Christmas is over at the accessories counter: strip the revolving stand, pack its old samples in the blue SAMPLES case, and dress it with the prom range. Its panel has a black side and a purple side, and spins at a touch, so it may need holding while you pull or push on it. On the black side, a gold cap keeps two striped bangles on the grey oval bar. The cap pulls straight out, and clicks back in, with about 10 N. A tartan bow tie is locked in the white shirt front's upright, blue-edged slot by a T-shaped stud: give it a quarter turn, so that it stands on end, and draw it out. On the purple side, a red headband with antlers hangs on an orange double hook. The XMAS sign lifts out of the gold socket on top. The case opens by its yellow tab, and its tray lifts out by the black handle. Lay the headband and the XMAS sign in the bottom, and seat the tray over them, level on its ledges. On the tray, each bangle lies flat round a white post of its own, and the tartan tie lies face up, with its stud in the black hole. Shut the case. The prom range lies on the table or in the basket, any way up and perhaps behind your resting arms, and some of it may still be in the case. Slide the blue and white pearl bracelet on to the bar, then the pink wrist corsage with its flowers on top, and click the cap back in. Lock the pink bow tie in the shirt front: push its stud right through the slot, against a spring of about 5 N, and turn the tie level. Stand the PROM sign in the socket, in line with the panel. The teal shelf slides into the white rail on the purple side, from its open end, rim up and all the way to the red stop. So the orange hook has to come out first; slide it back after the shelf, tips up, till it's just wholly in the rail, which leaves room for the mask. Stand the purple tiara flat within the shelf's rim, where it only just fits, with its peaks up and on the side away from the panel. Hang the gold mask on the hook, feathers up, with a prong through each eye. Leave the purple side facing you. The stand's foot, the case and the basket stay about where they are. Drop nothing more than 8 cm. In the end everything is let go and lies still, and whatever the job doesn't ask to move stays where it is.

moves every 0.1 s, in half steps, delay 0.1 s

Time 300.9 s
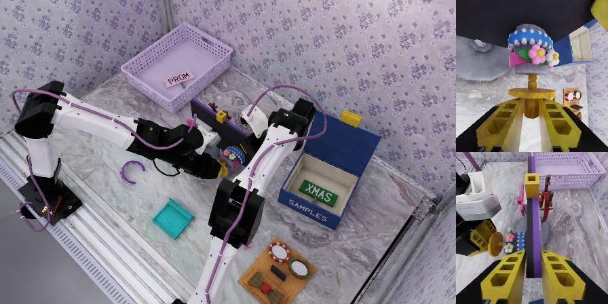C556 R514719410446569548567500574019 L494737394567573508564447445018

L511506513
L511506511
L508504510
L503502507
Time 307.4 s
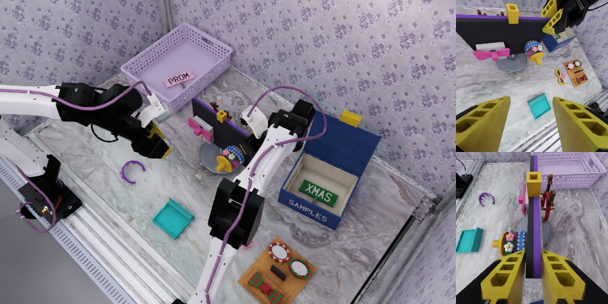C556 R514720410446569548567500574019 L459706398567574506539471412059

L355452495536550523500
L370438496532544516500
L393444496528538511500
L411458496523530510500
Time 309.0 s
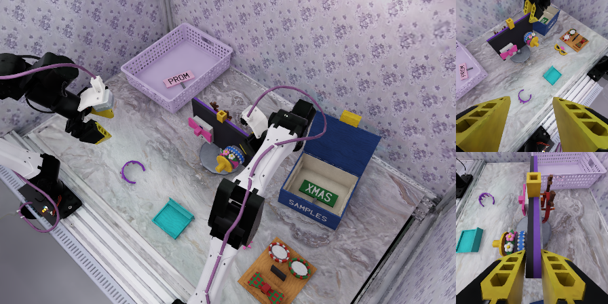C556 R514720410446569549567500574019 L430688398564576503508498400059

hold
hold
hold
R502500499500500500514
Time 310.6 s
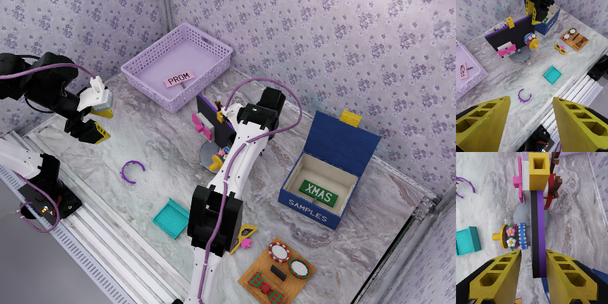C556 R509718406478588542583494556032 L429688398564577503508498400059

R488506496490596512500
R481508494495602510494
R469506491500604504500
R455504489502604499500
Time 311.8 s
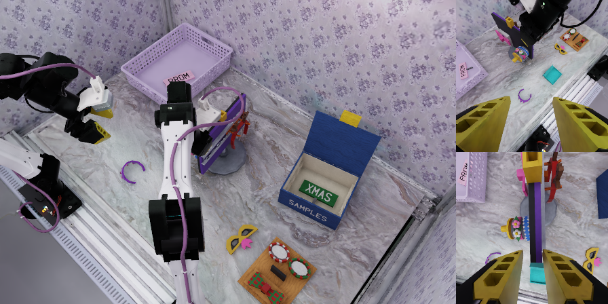C556 R481716405516592537578511438028 L429688398564577503508498400059

R465528558513586534500
R471526565514576537500
R477528564513568540500
R486530554507556542500
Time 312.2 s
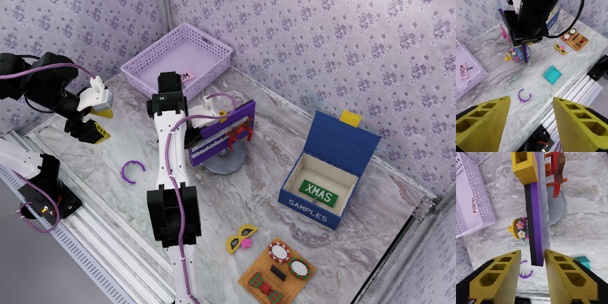C556 R475716414513591538542530414032 L429688398564577503508498400059

R492532546504548539500
R496536540501538536500
R503536537498534533500
R508536538499528526500
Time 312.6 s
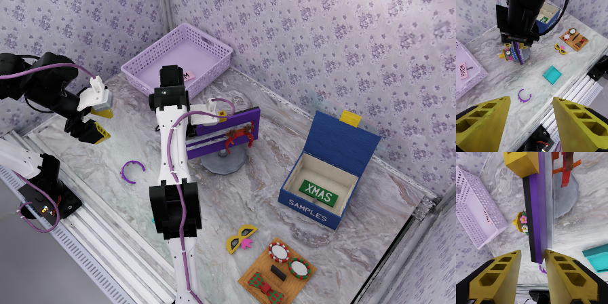C556 R472715419504591540521539410032 L429688398564577503508498400059

R511536539499522520500
R509536529498516511500
R507534525496510506500
R509536518494508502500
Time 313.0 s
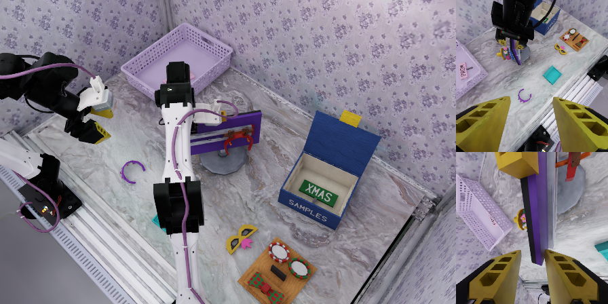C556 R472715422499591541509541409032 L429688398564577503508498400059

R509536518496506501500
R510540515496506500500
R512540515496506500500
R511540513496504500500
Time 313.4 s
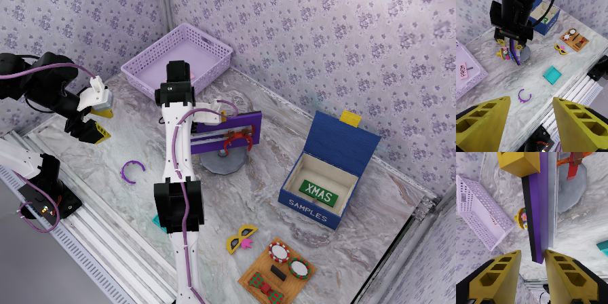C556 R472715422498591541508541409032 L429688398564576503508498400059

R509532512
R504518511
R499502509
R500494504
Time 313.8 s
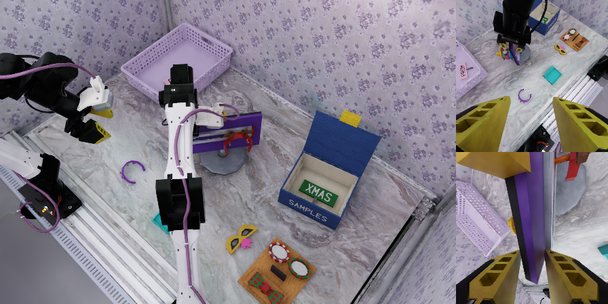C556 R473720424499592539507539408032 L429688398564576503508498400059

R499494503
R500496500
R499496498
R499496498
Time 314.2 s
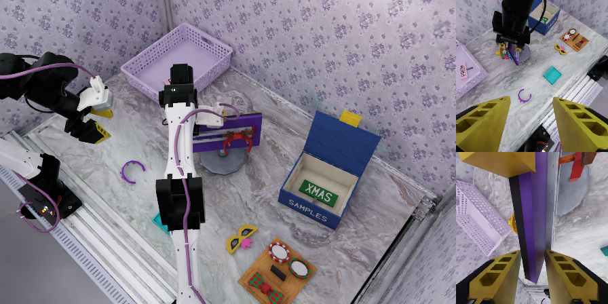C556 R473720424499592540507540408032 L429688398564576503508498400059

R499496498
R499496498
R499496498
R499496498
R499496498
R501496497
R499496498
R499496498
R499496498
R501496497
R501496497
R501496497
R501496497
hold
R501498497499500498532
R501496497499500498532
R501498497500500500517
hold
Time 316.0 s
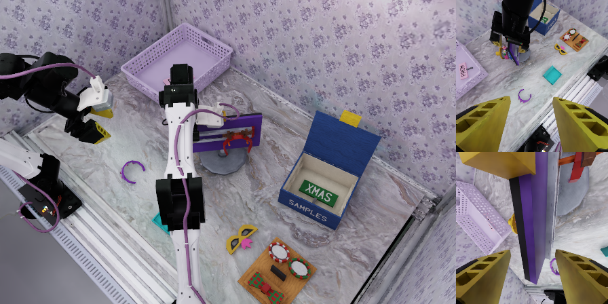C556 R473720424499592540507540408064 L429688398564576503508498400059

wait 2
L507494495500504496500
L514488491502510493500
R502476482497500499500 L538496509501508491500
R502454467495498498500 L561508526499506492500
R512428474505492492500 L589532554497504499500
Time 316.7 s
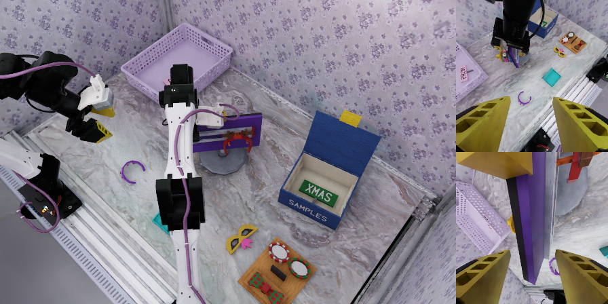C556 R474720423499592538507538408064 L431686399567574503508497400059

R522412490517486487500 L609556572496502506500
R549442471512478476496 L620576578492504512500
R576462452509472467500 L617578577492504512500
R613476425505468457500 L608562570493504505500
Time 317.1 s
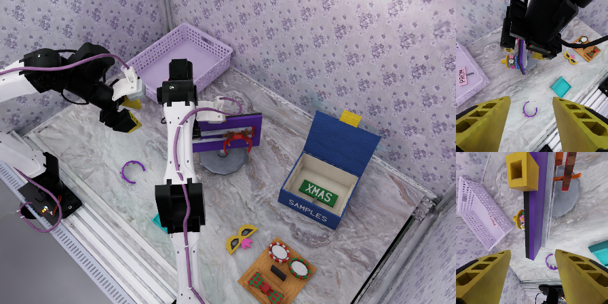C556 R477712416503592539518538409061 L450698414561579504515494401059

R632476424509464451500 L601542564496504500500
R639478428512460446500 L587534548496506495500
R638482430511456444500 L573538534497506497500
R637482433510452443500 L547544512496508501500
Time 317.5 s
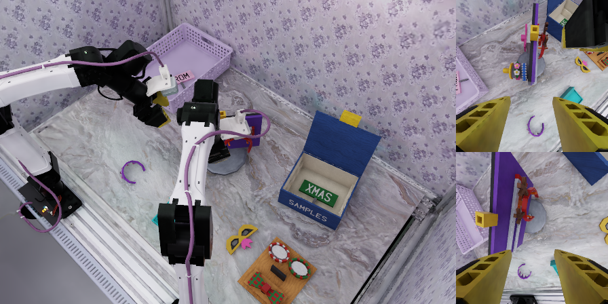C556 R496712400514592538536531412061 L462704422560580504517492402059

R636482435510452443500 L532540501497510503500
R638480435510452441500 L519528495496510501500
R635480433510452441500 L510520494498508501500
R633482432506456444500 L505520492497508503500
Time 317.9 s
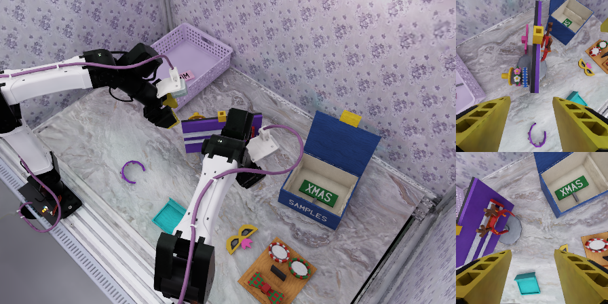C556 R517713383527587541558520421061 L467708424560580503516491402059

R627484430506460448500 L503522490498508505500
R606486447508466459500 L501524491496508506500
R584486462506470466500 L502524493496508506500
R556484485507474474500 L500522494496506506500
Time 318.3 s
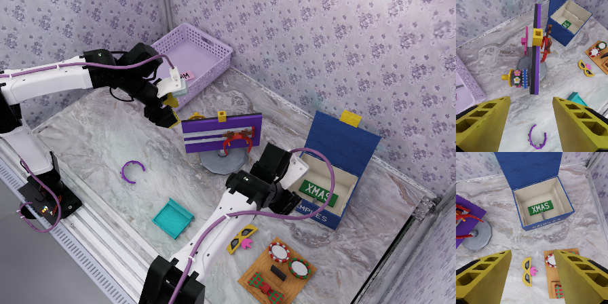C556 R537714365540581542568504427061 L467708424561579503516491402059

R543484494510480481500 L499518492498506505500
R526484507510484488500 L498512494
R515482518512488491500 L497508497
R507480525512488491500 L495508498
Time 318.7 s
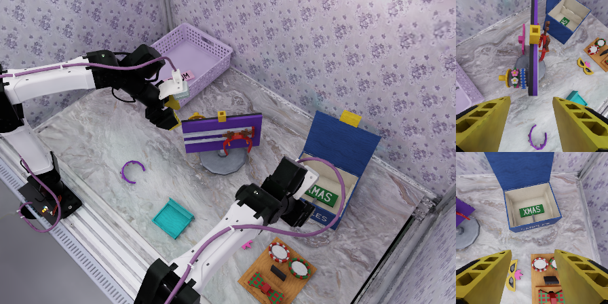C556 R543715360543579543572498431061 L468709423560580501513491401059

R507480523512490493500 L495508498
R506482521513492495500 L495508498
R506482521513494495500 L496506500
R506484517511496496500
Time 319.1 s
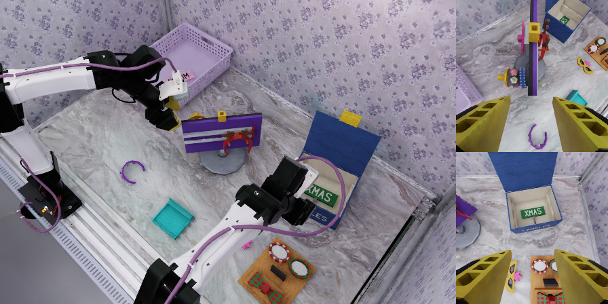C556 R543714362543578546575499433061 L467710423559580500513491401059

R506488510507498497500
R504494505
hold
hold
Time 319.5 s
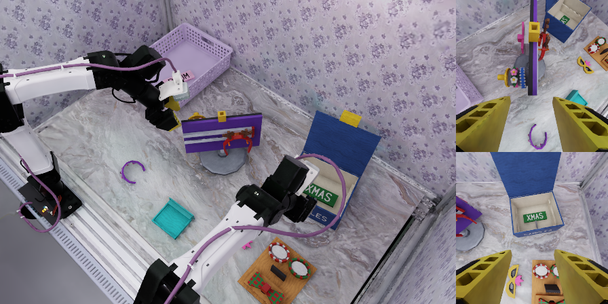C556 R544713364543575549575500434061 L467710423559580500513491401059

hold
hold
L516514502501500497500
L534524506502500495500
L543536507
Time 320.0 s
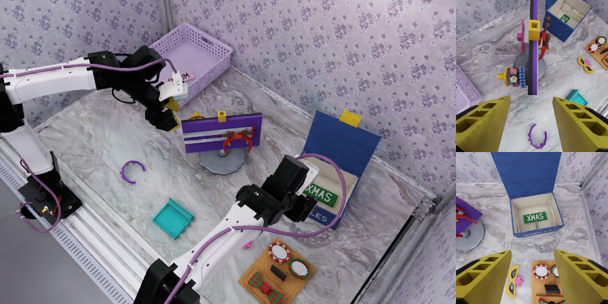C556 R544712364543575550575500434061 L467712423558581500513490401059

L548538507502500495500
L540526504502498493500
L534514504502498493500
L526502505503498492500
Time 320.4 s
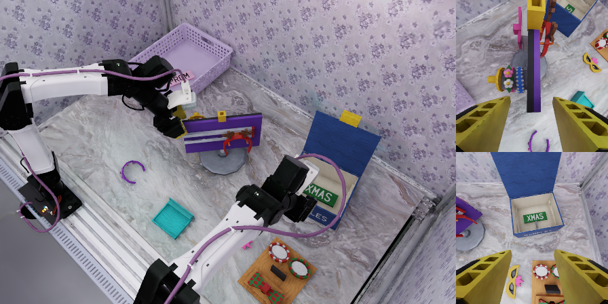C556 R544713364543575550575500434061 L471720423556583498512490401059

L523494504503496492500
L519490504503496492468
L517490504503496492468
L515492507502496493484
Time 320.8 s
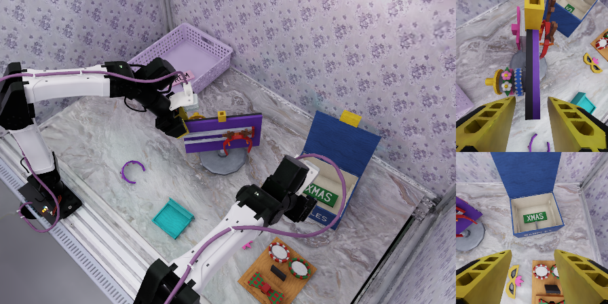C556 R544713364543575550575500434061 L472721423556582498511490401036

L515492507502496493500
L513494506502496495500
L508496503
L493502503498530501500
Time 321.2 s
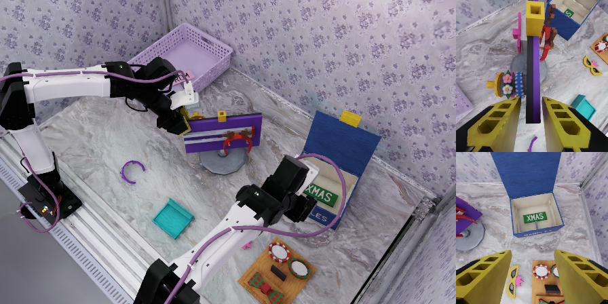C556 R544713364543575550575500434061 L474720423559581499512490401028

L478510504496562506500
L486498514493582498500
L498478522489586489500
L507468529486580473500
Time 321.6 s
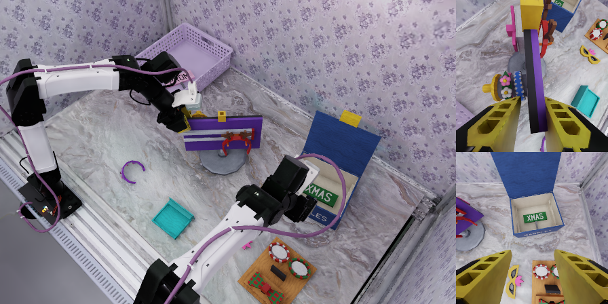C556 R544713364543575550575500434061 L474722427555582485491488401028

L511468534479572463500
L504476528480562458500
L502478521482552458500
L498478505486546458500
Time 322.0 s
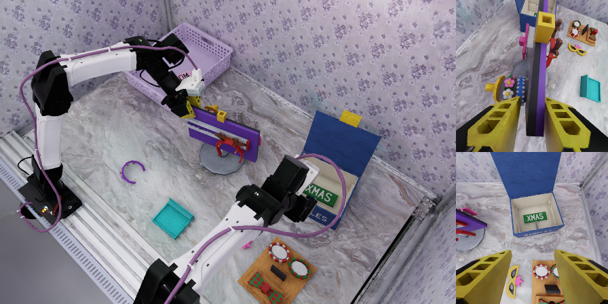C556 R544713364543575550575500434061 L478722438560572464461487409028

L499472498488542457500
L499472498491538459500
L499472503492532462500
L498476505490524469500
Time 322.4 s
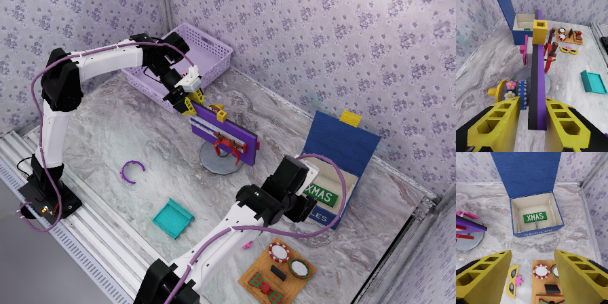C556 R544713364543575550575500434061 L480722440564560452444494417028

L497478508491520476500
L492478501489514483500
L490478495489510489500
L486478490489506494500
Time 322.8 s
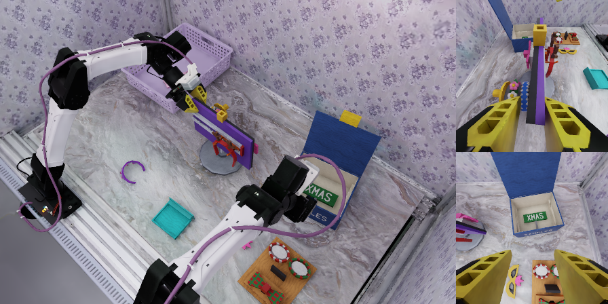C556 R544713363543575550575500434061 L481722443566554448437500422028

L486480490487504494500
L486480492488504496500
L486480492488504496500
L486482492489504498500
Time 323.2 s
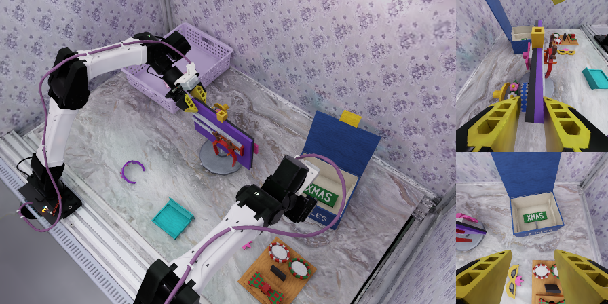C556 R544713363543575550575500434061 L481722443566553446436501423028

L491488493491502499500
L493496494494502500500
L496502495
L499504498
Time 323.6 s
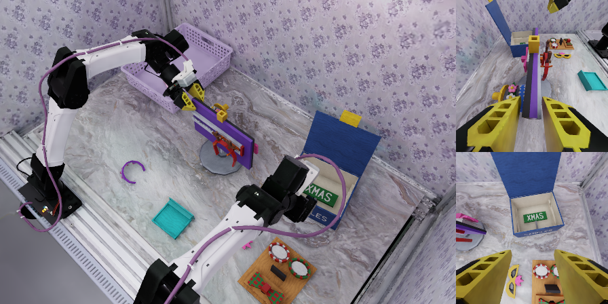C556 R544713363543575550575500434061 L480719442566549443435499424028

hold
hold
hold
hold
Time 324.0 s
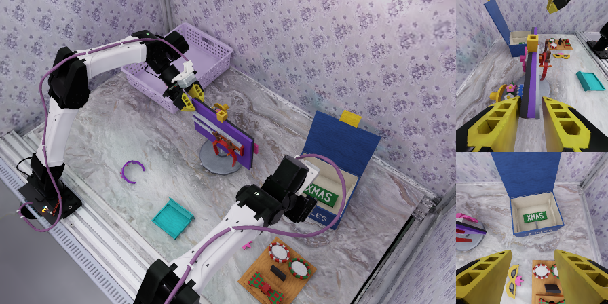C556 R544713363543575550575500434061 L480720441565549443435498424028

hold
R500468528536528486467 L501500502501498502491
R499440554571558473467 L501500502501498502491
R452440581603566478483 L501500502501498502495
R414440599625562485500
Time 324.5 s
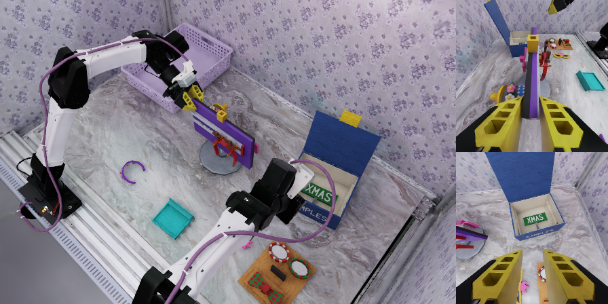C556 R540714366552567553568505427028 L480720442566549443435498424019

R396452591636556504500
R396452580646552517500
R407452570648546534500
R413462563646540545500
